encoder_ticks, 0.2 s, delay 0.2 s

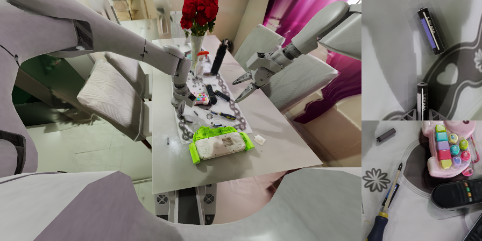R joints -16 -82 -27 -115 17 -34 78, 487 -291 172, 17 35 -92, 98 -13 14, 119. L joints -49 22 121 -102 -24 33 -55, 452 27 21, -1 0 -100, -77 63 1, 8. Base. Head 0 58. Camera 47 24 588, 52 0 -85, -1 -100 -1
1861,1115,1741,737,2239,1659,2932,119,1491,2295,3428,885,1778,2421,1421,8,0,0,2048,2048,2704

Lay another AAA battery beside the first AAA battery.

1861,1115,1741,737,2239,1659,2932,119,1487,2299,3428,879,1779,2420,1418,5,0,0,2048,2048,2705
